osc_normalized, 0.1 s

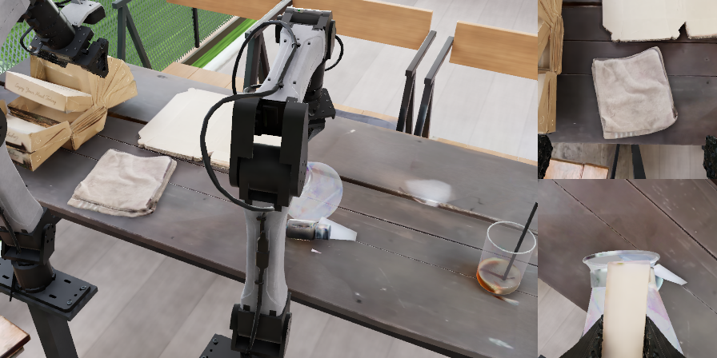R 333 -146 236, 18 14 -97, 61 -79 0, 22. L 280 278 312, 48 1 -88, 0 -100 -1, 94. Camera -534 -495 877, 71 33 -62, 43 -90 0

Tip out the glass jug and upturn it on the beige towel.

[0.004, 0.068, -0.006, 0.058, 0.047, -0.086, 1.00, 0.000, 0.000, 0.000, 0.000, 0.000, 0.000, -1.00]
